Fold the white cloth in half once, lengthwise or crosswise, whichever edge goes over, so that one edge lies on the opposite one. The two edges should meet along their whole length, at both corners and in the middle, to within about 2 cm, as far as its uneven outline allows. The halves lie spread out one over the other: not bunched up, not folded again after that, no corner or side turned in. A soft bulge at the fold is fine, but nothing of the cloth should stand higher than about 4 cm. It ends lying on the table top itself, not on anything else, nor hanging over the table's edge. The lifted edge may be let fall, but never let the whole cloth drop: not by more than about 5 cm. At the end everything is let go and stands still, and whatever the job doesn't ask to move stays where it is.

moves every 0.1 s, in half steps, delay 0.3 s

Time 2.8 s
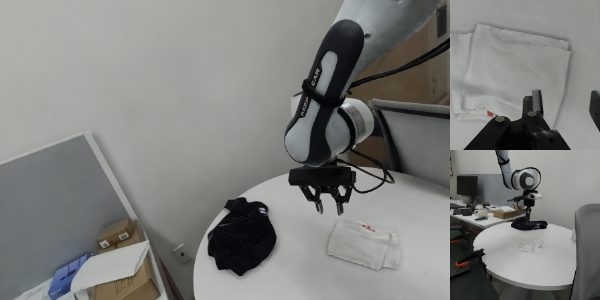C519 R537616383500600499414500551040e568474301

R501578546503516498500
R499566540504512499500
R498550534504510499500
R498540528504510499500
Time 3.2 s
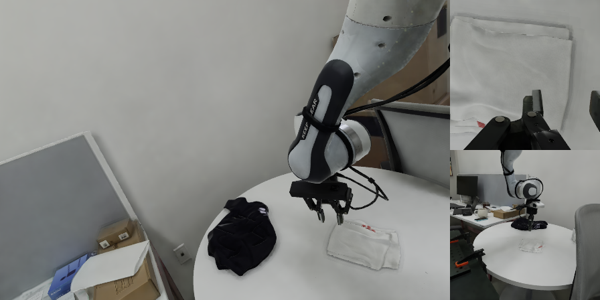C519 R538629389500600498418501557040e566484308

R498532524503508498500
R498526521503508498500
R497522520502508499500
R497522517503508500500
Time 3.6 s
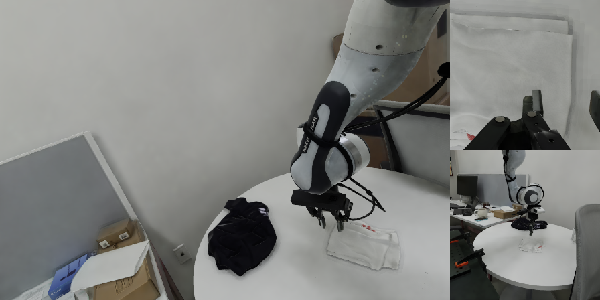C519 R538637391500600499421501561040e565491312

R499522516503506500500
R498522514503506500500
R498518514503506500500
R498512514503506500500
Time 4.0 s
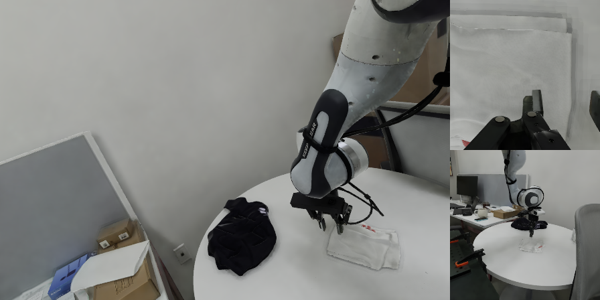C519 R538640392500600499422501562040e565494314

R498506514503506500500
R499502513503506500500
R498500511
R499502508
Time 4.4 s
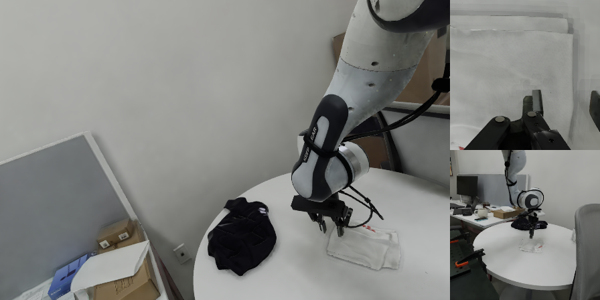C519 R538642392500600499422501563040e565496315

R498502504
R497502502
hold
hold
